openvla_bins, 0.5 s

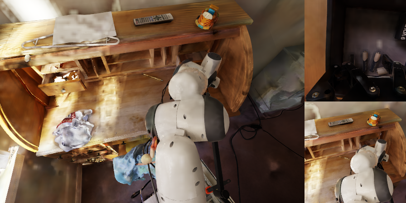R 292 -43 972, -2 51 86, -30 -82 48, 59. Camera 1026, 0 -49 -87

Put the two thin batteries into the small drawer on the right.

128 128 128 129 129 128 172
